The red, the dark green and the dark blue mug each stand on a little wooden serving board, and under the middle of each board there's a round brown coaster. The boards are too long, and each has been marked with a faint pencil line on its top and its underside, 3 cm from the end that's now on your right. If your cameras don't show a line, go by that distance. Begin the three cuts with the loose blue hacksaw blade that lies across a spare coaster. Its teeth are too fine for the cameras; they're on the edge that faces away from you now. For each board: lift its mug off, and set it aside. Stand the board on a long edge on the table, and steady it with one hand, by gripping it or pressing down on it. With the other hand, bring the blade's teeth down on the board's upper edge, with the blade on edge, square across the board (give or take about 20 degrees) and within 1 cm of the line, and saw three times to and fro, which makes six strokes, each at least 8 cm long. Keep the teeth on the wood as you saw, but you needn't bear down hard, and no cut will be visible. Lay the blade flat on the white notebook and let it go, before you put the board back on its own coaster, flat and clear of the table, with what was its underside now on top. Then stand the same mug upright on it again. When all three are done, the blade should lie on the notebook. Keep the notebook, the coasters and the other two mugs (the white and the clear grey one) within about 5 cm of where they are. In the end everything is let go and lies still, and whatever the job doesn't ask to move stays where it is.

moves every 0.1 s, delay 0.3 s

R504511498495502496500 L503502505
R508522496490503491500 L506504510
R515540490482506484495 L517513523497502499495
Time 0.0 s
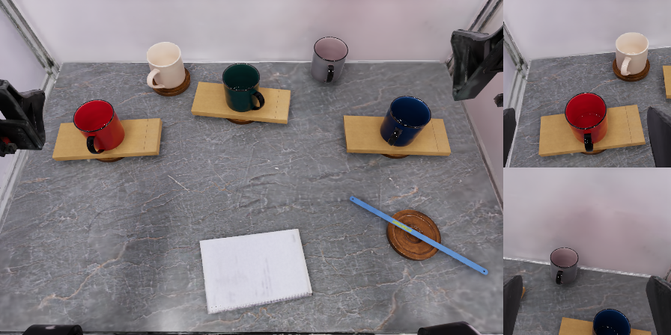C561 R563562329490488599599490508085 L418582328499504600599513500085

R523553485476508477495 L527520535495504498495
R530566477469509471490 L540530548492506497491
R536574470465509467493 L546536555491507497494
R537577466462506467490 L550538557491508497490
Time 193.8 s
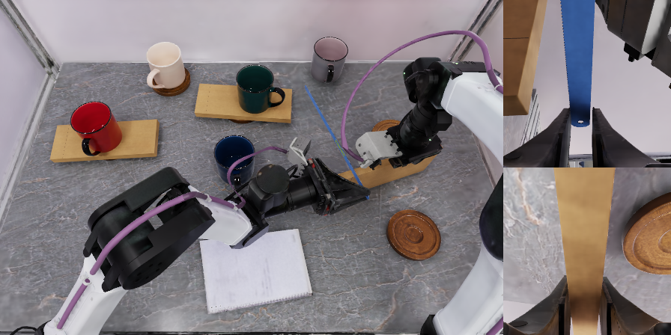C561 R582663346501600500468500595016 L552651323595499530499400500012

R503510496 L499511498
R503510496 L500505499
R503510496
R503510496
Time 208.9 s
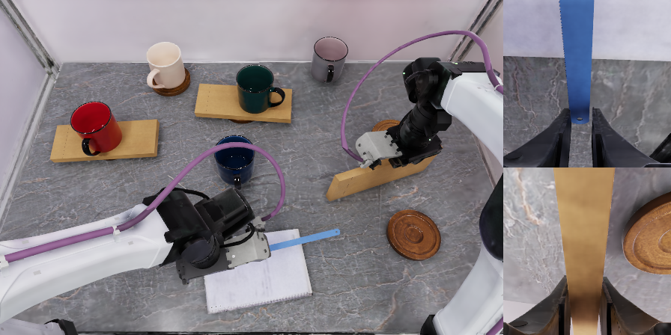C561 R582663346502600500468500595016 L470671291506600505519504402012

R503510496 L497516487496505502490
R503510496 L492513483495504505490
R503510496 L499505488497504501490
R503510496 L506500493499504497490
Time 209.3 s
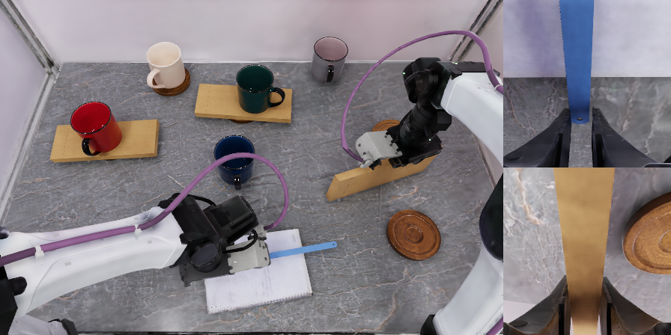C561 R582663346502600500468500595016 L468677290501600503516503401012

R503510496 L511498495500504495490
R503510496 L511499495500504495490
R503510496 L511498495500504495490
R503510496 L511498496500504495490
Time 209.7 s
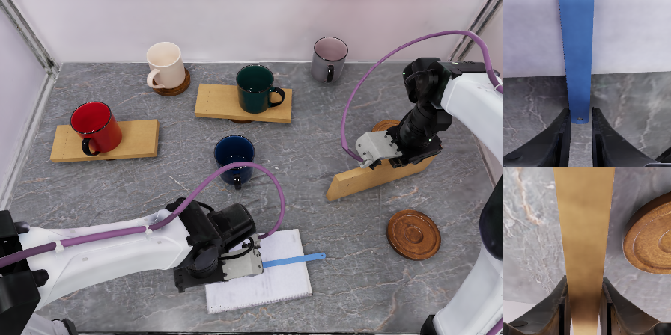C561 R582663346502600500468500595016 L465680288494600499515500401012

R503510496 L510498496500504495490
R503510496 L509499498500503495490
R503510496 L508498499500502495490
R503510496 L508498500500501495490
R503510496 L508498501500501496490
R503510496 L507498503501500496490
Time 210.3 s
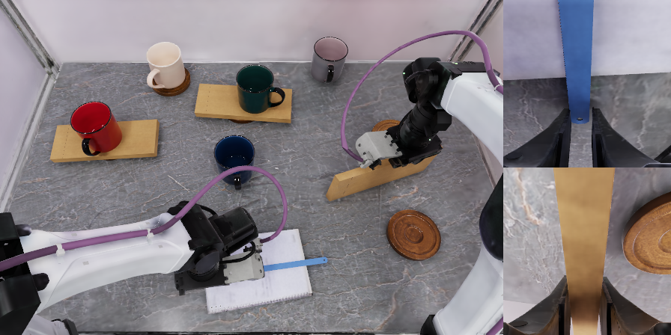C561 R582663346502600500468500595016 L465680287494600499513500401012

R503510496 L505498503
R503510496 L504498503
R503510496 L502499502
R503510496
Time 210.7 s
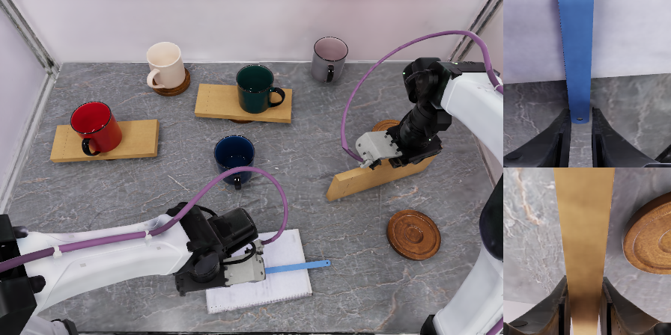C561 R582663346502600500468500595016 L466680286497600499512499401012

R503510496
R503510496
R503510496
R503510496 L499500500500500501525
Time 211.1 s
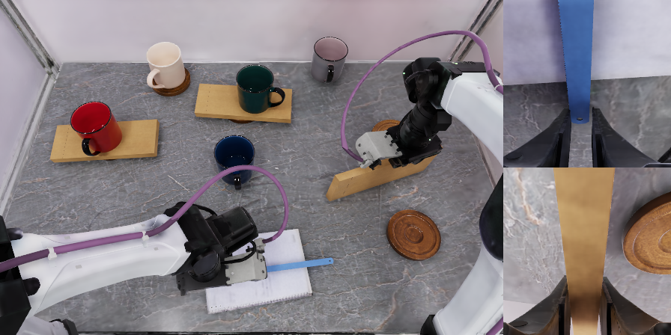C561 R582663346502600500468500595016 L467679287499600500512500401012

R503510496 L500500500500500501525
R503510496 L500500500500500501523
R503510496
R503510496
R503510496
R503510496
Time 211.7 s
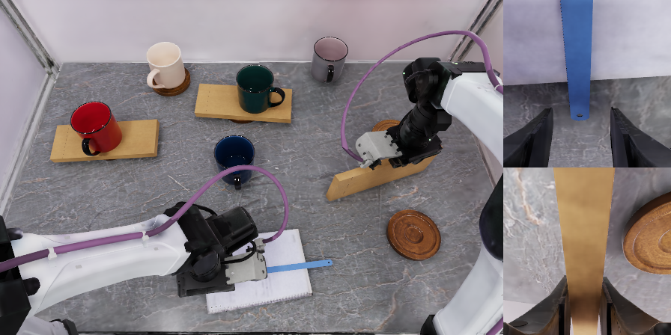C561 R582663346502600500468500595016 L467679287499600500512500401036

R502505496500501499490 L496495499499500502500
R502501497 L494490497498500503500
R502487499507501501490 L498479498499499503500
R502474502514501503490 L505469499
R507456506529504505490 L512468502501500499500
R511438511542507507490 L515472503502500498500
R520432521554511507490 L508482501
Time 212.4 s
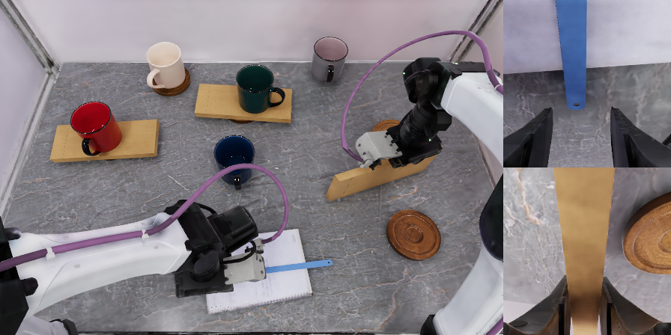C561 R582663346502600501468500595016 L467677286496600498511499401036

R526433532561514506490 L502490499
R527450546560514506490 L498494499
R526461556558514506490 L498496499
R525464563557512506490 L499496500
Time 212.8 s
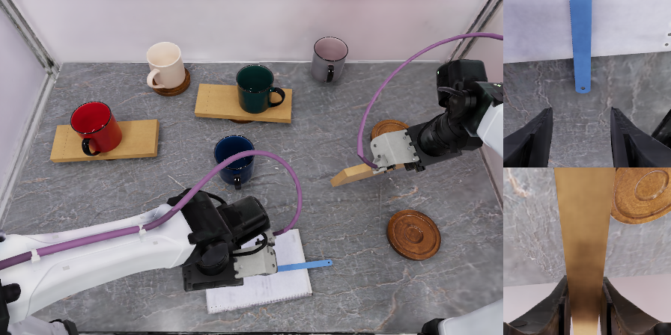C561 R585650344498595532475469591016 L471670288499600500510500401036

R526459564559511505490 L500496500
R526456561559509505490 L500496501
R526458559558508504490 L501496501
R524471550552507504490 L501496501
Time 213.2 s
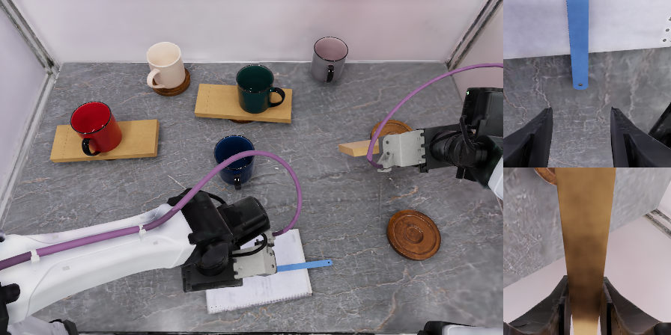C561 R592649352500575566488434574016 L471670287498600499511499401036

R522481542546506503490 L502497501
R518489532538504502490 L501499501
R514494523531503501490
R510493515525502500490
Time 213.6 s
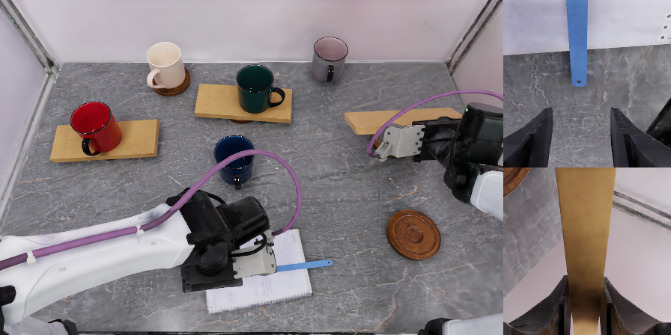C561 R597652364502552585496415552016 L471669287498600499512500401036

R507488511521501500490
R506484509519501500504
R506487507516501500500
R505492503512502500514
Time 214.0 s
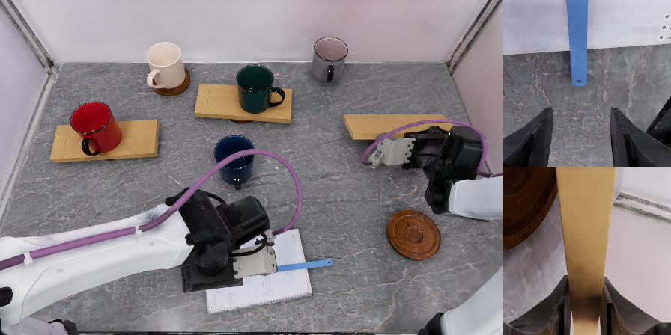C561 R599666367504544590500410544016 L471669287498600500512500401036

R505497499509502501500
R505501496507502501508
R505501495507502501500
R505501496508502501504
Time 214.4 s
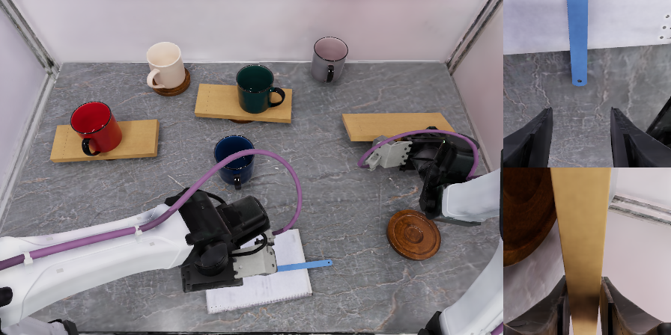C561 R599669369503539592500408539023 L471669287498600500512500401036

R506500497508502501505
R506500497508502501507
R506499497508502500500
R505503493506502501500
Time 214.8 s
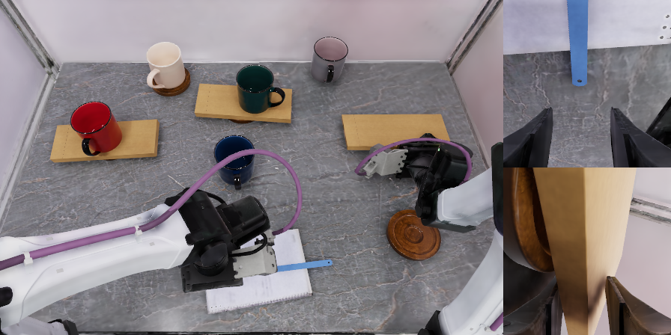C561 R598675367503541591500409541029 L471669287498600500512500401036

R504507489504501501500
R503509482
R502512476500501502500
R501512468496502503500
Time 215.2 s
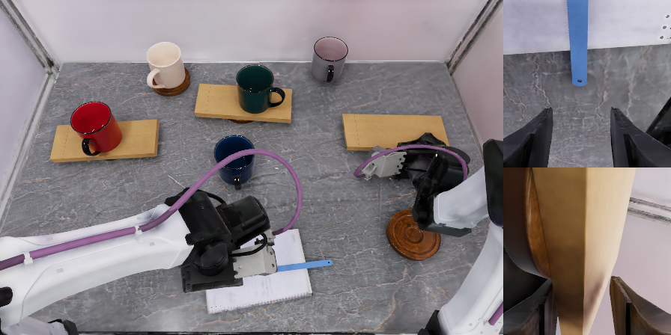C561 R599675368504536593499407536033 L471669287498600500512500401036

R501511464494502504500
R501502464491502505500
R500493465490502506500
R501478474492502505500
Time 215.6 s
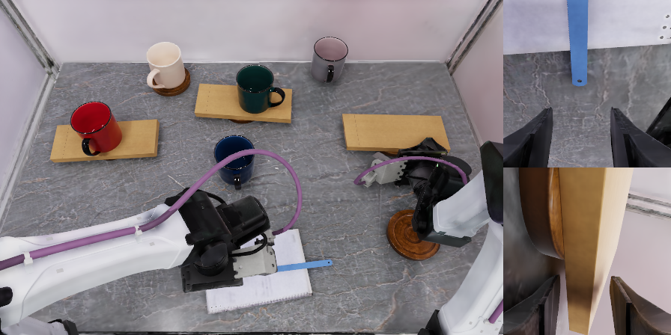C561 R599675364504533594498406533033 L471669287498600500512500401036

R501464483497502504500
R503460492503501502500
R504466495505501501500
R504482496503502502500
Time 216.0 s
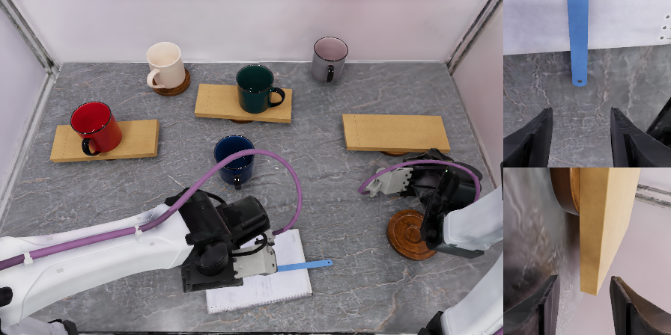C561 R598672355504541591500409541034 L471669287498600500512500401036

R504491496502502502500
R504490498503502502500
R504487499505502501500
R504485500506502501500
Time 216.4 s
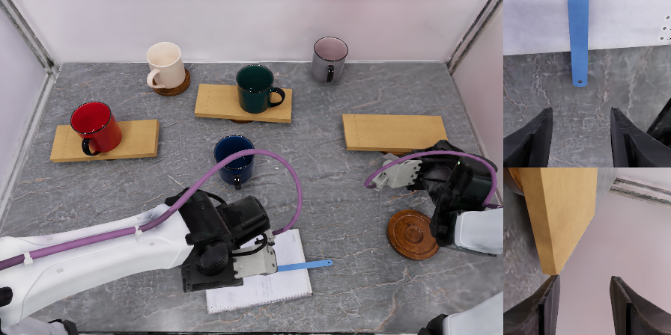C561 R598664354503540592500408540034 L471669287498600500512500401036

R504484500506502501500
R504485500506501501500
R504489500505501500500
R502495500503500500500
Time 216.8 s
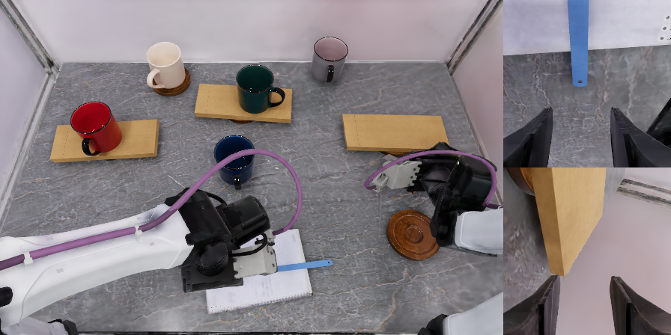C561 R598664354503541591501409541034 L471669287498600500512500401036

hold
hold
hold
hold
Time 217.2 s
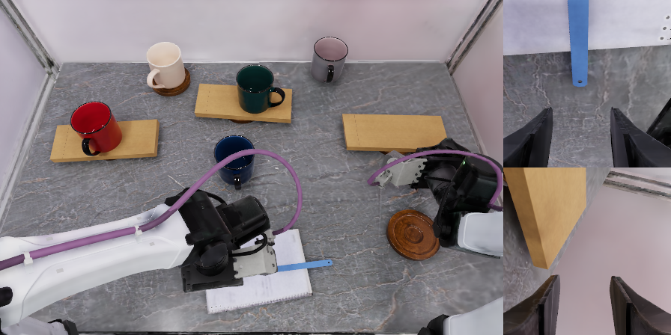C561 R600661354505537593502407537034 L471669287498600500512500401036

R500502500
R500502500
R500503499
R500503499
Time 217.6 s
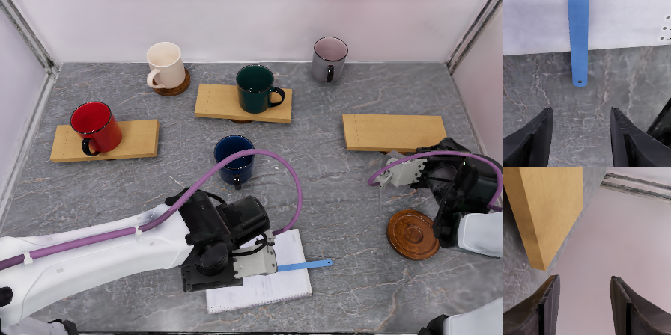C561 R599661354504536593502407536034 L471669287498600500512500401036

R500502499
R500502500
R500502500
R500502500
R500502500
R500502500
R500502500
hold
R495505497496502503500
R491509494492503506500
R476506493488505512506
R462497494486506517506
R443486498485506523507
R435480500483508528500
R427486499479510531500
